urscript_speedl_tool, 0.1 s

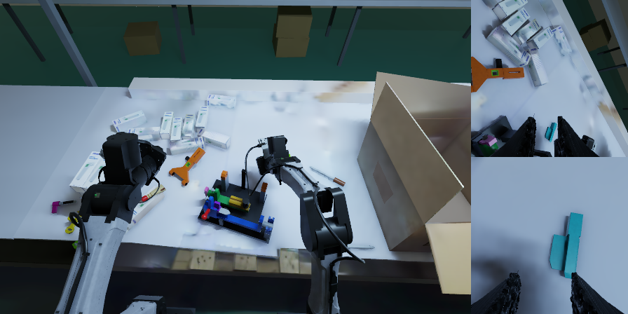R 114 781 595, -16 75 64, 95 -5 30, 38. L -220 511 428, 4 48 88, 55 -74 39, 18. Camera 872, -1 78 62, 100 1 0

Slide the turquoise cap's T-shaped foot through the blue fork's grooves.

speedl(in_tool([-0.029, 0.016, 0.024, -0.04, 0.01, 0.13]), a=5) # right
rq_move(152) # right
speedl(in_tool([0.000, 0.000, 0.000, 0.00, 0.00, 0.00]), a=5) # left
rq_move(207) # left
